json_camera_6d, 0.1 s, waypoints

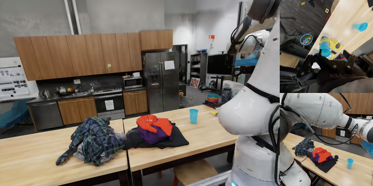R 717 -72 758, 22 90 39, -70 -13 71, 88. Camera 566, -9 -96 -26
{"arm": {"position": [0.717, -0.072, 0.758], "rotation": [-0.682, 0.425, -0.594, -0.696, -0.131, 0.706], "gripper": 0.088}}

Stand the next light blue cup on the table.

{"arm": {"position": [0.745, -0.079, 0.752], "rotation": [-0.682, 0.440, -0.584, -0.689, -0.121, 0.714], "gripper": 0.088}}
